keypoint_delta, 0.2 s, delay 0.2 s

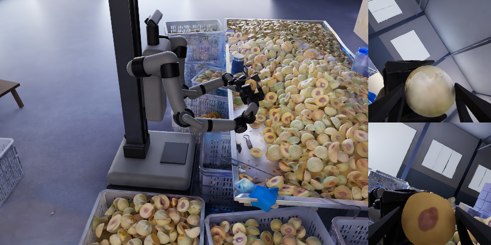R 341 777 1476, 1 -39 92, 89 -42 -19, 65. L 344 785 1493, 26 -54 -80, -51 -78 37, 59. Base. Camera 1461, 0 56 83, 100 0 0

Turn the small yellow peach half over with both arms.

R500500501506497498493503501 L500500500503504498498497502 B500500500
